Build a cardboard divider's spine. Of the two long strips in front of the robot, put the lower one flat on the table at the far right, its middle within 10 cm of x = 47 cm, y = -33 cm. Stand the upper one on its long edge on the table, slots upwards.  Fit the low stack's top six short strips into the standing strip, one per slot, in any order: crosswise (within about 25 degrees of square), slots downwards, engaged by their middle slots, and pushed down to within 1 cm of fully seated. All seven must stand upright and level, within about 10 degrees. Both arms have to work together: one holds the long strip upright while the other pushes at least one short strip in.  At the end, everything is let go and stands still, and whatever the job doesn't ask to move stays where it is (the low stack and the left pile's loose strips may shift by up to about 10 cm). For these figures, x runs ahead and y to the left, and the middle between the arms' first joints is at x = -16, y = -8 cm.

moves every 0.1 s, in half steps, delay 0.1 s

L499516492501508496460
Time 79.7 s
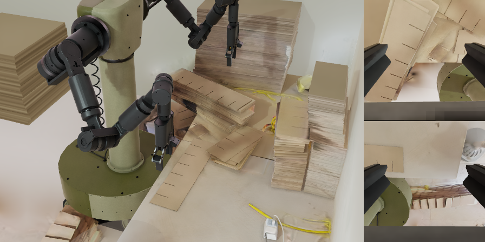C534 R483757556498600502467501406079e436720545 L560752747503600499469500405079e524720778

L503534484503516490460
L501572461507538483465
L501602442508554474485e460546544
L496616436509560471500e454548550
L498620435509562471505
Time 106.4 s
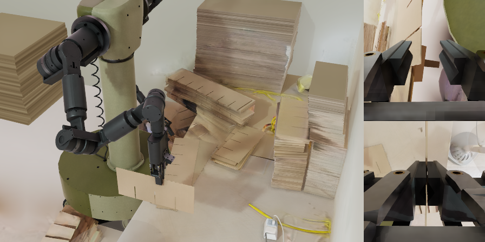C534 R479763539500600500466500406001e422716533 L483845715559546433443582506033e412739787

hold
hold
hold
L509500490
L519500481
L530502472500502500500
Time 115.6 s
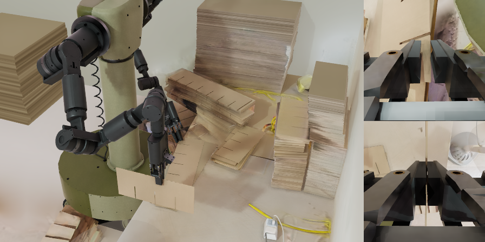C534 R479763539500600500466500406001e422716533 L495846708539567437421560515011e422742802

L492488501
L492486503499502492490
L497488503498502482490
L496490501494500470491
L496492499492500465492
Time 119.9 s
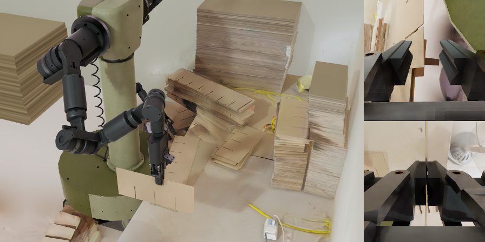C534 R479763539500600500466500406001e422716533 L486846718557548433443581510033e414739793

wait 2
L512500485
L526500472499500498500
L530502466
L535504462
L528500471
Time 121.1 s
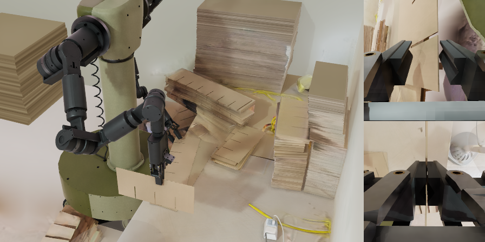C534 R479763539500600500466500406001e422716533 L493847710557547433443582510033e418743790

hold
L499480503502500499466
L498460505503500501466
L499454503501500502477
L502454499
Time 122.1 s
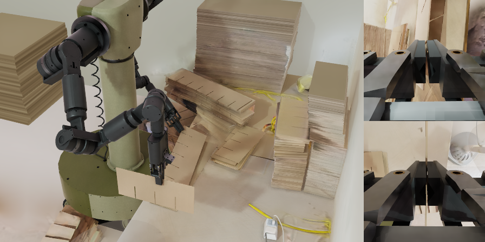C534 R479763539500600500466500406001e422716533 L497829710557547433444582510002e409736796

L497496499
hold
hold
L501492491
L500482483501500502498
L504472439501500510498
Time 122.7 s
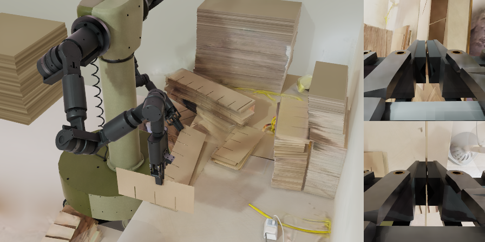C534 R479763539500600500466500406001e422716533 L497826709557548433444582511002e408735796

L506468398504502518498
L506468373505504521498
L504472363506504523498
L502472361507504525498
L502472363507504527498
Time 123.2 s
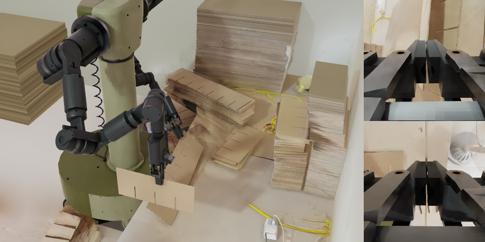C534 R479763539500600500466500406001e422716533 L496820680544561434430569516002e412739781

L520464383510504541498
L537456400512506553499e670566418
L545450412514508559499e726556413
L550456427520514561499
L549460428516510556499
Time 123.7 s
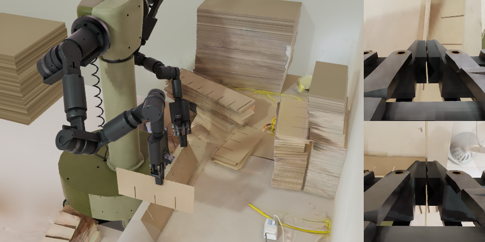C534 R479763539500600500466500406001e422716533 L502812652507581441408528527001e445749755

L545468429512508547499e709446432
L526498448507506525499e635456469
L522516467
L505520483
L504510492e531496515
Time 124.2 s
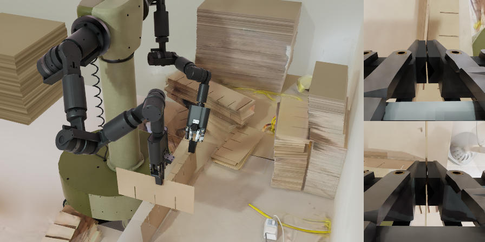C534 R479763539500600500466500406001e422716533 L509810639482584448406500533001e483741741

L501502496e528500518
hold
hold
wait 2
L499508498502500499499
R500498500 L501518496506500498499
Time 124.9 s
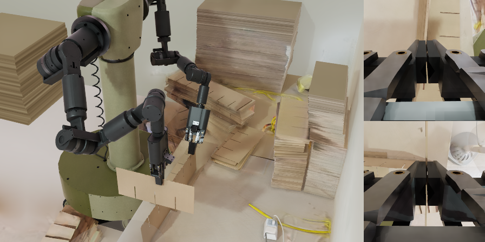C534 R479763539500600500466500406001e422717533 L509812639482584448406500533001e487740742

R500512500 L501520496506500498499e529490503
R499526498 L499520496e536490511
R498552501 L503518501
R501570504 L500512500
R499562504 L498506501
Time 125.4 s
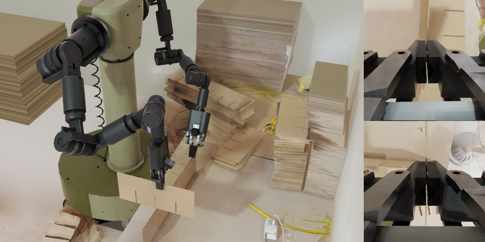C534 R479771539500600499466499406001e420719534 L510814636483585449406501533001e492738742

R498546501e481510500 L498504501e533492514
R500526500e488502496 L499504503e538490518
R498512501 L502504506
L499504504
L499504503
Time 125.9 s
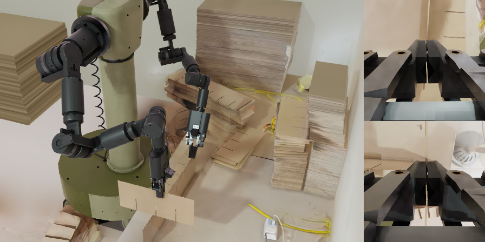C534 R479780540500600499466499406001e416722534 L510814635483584449406501533001e496737744

L499502503
L499502504
L499504504
L501504504
L501502502
L499502503
L499504504
L499504504
L499502503
hold
L501504504
R499486498 L501504504
R497472497499502498499
R480478497499508498499 L499502503
R461490499500510500499
R469508496501508502499 L499504504
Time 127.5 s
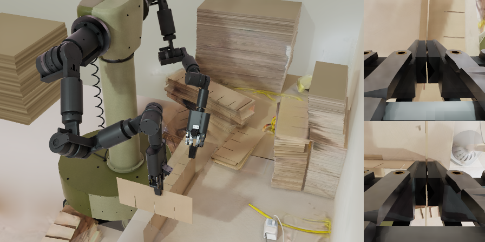C534 R475776539501600499462499408001e414721533 L510814635483584449406501533001e496737744

R485522495 L501504504
R495518498 L501502502
R496512501 L499502503
R499504503 L499504504
L501504504
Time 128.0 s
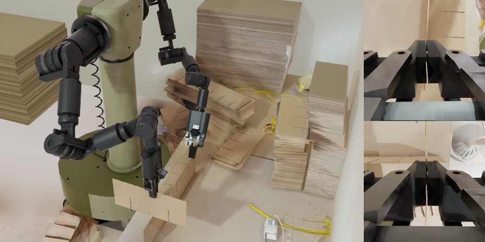C534 R473779539500600500461500408001e411722533 L510814636483584449406501533001e496737744

hold
L499502503
L499502504
L499504504
L499504504
hold
hold
L501504502
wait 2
L499502504
L499502504
R506504498 L499504503
R514504497500498500499 L501504504
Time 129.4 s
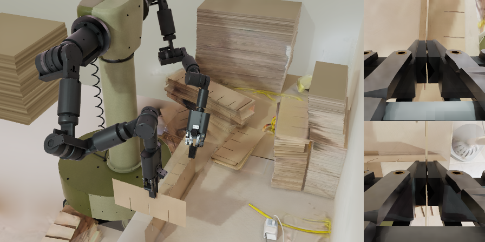C534 R473779539500600500460499408001e410723533 L510814636483584449406501533001e496737744

R510516499 L501502504
R504530501
R500542500 L499504503
R497550499 L501502502
R497550499 L501502504
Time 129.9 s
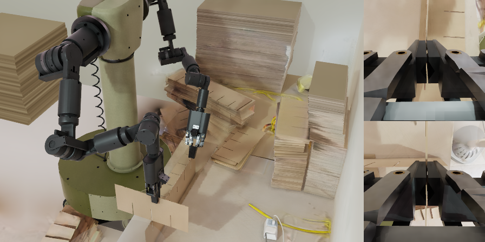C534 R475787538500600499461499408001e409725535 L510814636483584449406501533001e496737744

R498548501 L499504504
R498534501 L499504503
R498522501 L501502502
R500510500
L499502504
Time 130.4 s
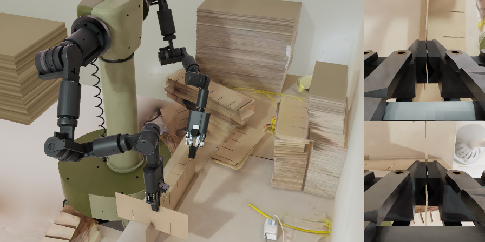C534 R474795538500600499461499408001e407727536 L510814636483584449406501533001e496737744

L499502504
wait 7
L501504502
hold
hold
L501502504
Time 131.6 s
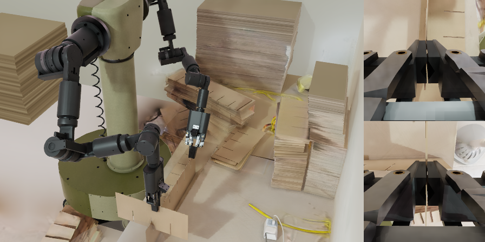C534 R474795538500600499461499408001e407727537 L510814636483584449406501533001e496737744

hold
R504502501500498500499 L499502503
R509504501500496500499 L499502503
R503522503 L501504504
R499538504 L501504502
R497538503 L501502502
R499530503
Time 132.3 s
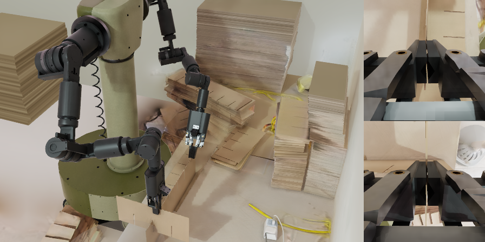C534 R475800538500600499462499407001e407729538 L510814636483584449406501533001e496737744

R500520500 L499502504
R500512500 L499502504
R500506500 L499504503
hold
hold
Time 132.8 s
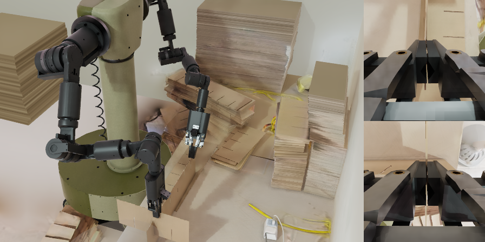C534 R475804538500600499462499407001e406730539 L510814636483584449406501533001e496737744

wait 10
R500510500 L501502504
R502522499
R504540501
R504552501 L499502503
R503546501
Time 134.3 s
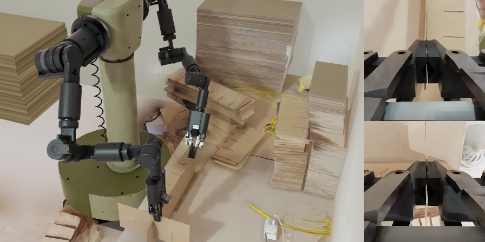C534 R476810538500600499462499407001e406731541 L510815636483584449406501533001e496737744

R502534499 L501504504
R502522499 L501504504
R500514500
R501506502
hold
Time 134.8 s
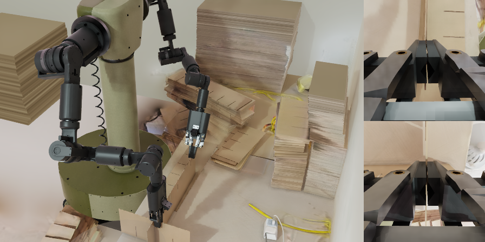C534 R476817538500600499462499407001e406733543 L510815636483584449406501533001e496737744

hold
hold
hold
R500500500500498500534
R499500498500498500534
R503488497500500500528
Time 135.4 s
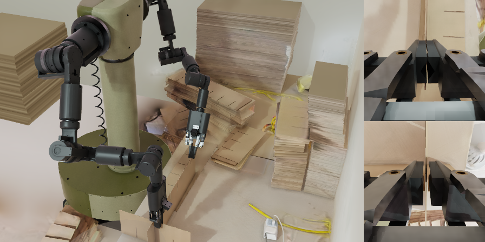C534 R476817538500600499463499407016e406733543 L510815636483584449406501533001e496737744

R507476495499500498509
R507448502 Le515494505
R503424508 Le515494505
R501446551497486497500 L501502504
R501474591492476494500
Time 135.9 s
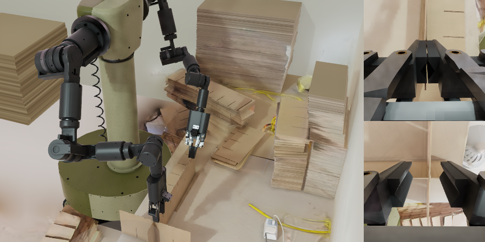C534 R477806541501600498465499406033e407732542 L510815636483584449406501533001e498736745

R504496624489468493500
R508504637488464489500
R513506644490464489500 L501496502502500499499
R513506644488464489500 L501490502504500499499
R515504643487464488500 L501492502
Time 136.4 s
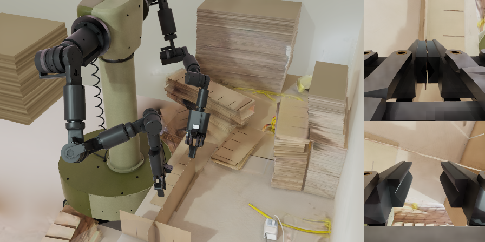C534 R479805574511599490492490401033e409738553 L510814636483585450406500533001e498736745

R517502643487464488500e537520568 L500492500
R512508636487460488500e535514562 L500496500
R507516627485456488500
R501524593483448487500
R499526562479442484500
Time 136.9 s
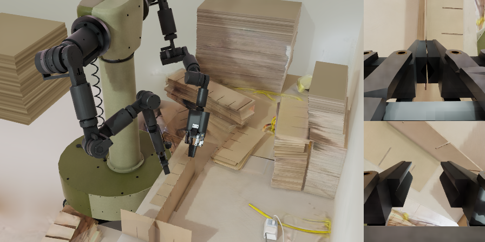C534 R482808608527595484527477407033e416744568 L509814637483586452406500533001e498736745

R497530546476438481500
R498532547478436480500e499490473
R499530545478436480500e506486470
R505526543476436479500
R501528544476436479500
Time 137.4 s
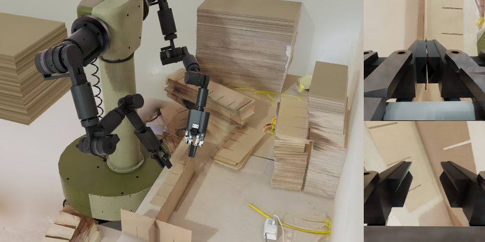C534 R482816622551585488566452442033e414743566 L509814637483586452406500533001e498736745

R498530547478436480500
R495530546476436481500
R495530546476436481500
R496534544481444483500
R500538540482450485500
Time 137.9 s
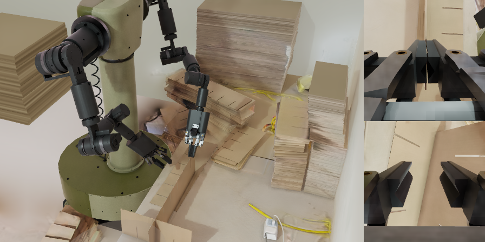C534 R481824635568573507573432497033e415741562 L509814637483586452406500533001e498736745

R495542527488470491500
R492544513497490499500
R495530504
R500512500
R500504500
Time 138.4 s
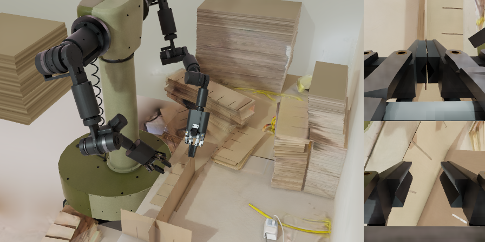C534 R480833638569571515569429515033e415741562 L509814637483586452406500533001e498736745

hold
hold
hold
R537506502499498498466
R572514504499496498466
R603524508500494500477
